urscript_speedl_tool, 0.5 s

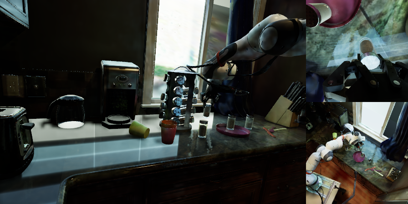R 374 223 1110, -5 96 28, -99 -1 -15, 43. Camera 349, 1 19 98, 100 -7 0

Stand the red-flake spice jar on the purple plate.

speedl(in_tool([0.000, 0.000, 0.000, 0.00, 0.00, 0.00]), a=5)
rq_move(245)
